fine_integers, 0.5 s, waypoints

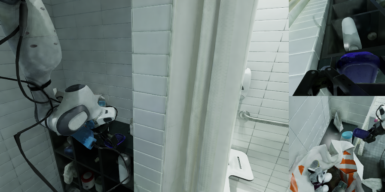R 460 -149 54, 33 -17 -93, 45 89 0, 70. Camera -66 -422 502, 93 19 -33, 20 -98 1
46014,-14852,5376,6383,26993,-1231,6996

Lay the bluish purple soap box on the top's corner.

51508,-19236,3054,6953,26111,-1619,2925
